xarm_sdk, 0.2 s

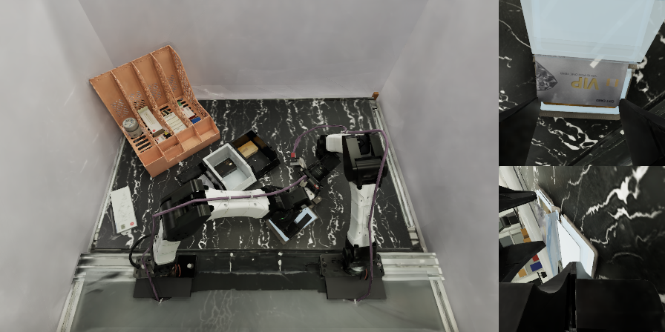R 229 -168 22, -48 70 -53, 34 -41 -85, 0. L 140 -89 32, 24 -30 -93, -74 -67 2, 85. Camera -182 10 962, 51 1 -86, 0 -100 -2
right.set_servo_cartesian([229.4, -168.3, 21.7, -121.8, -2.5, 35.6])
right.set_gripper_position(0)
left.set_servo_cartesian([140.2, -89.1, 31.7, 178.6, -22.3, -47.6])
left.set_gripper_position(785)

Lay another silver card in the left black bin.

left.set_servo_cartesian([135.1, -83.8, 32.3, 178.4, -23.3, -47.3])
left.set_gripper_position(739)
